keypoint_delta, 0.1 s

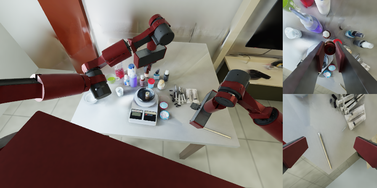R 285 604 311, 12 94 32, 57 -33 75, 92. L 36 542 560, -8 99 15, 86 0 50, 19. Base. Head 20 54. Camera 711, 0 81 58, 100 -1 0

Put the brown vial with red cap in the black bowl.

R500500500503498504497501497 L499503486487499494520500512 B500500500
